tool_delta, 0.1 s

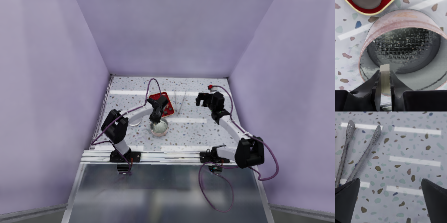R 277 777 553, -18 38 91, 98 8 16, 88. L -59 880 407, 4 98 19, 93 3 -36, 12. Camera 959, 3 87 49, 100 -3 0

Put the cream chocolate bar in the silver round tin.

R500500500 L496508540497504500489
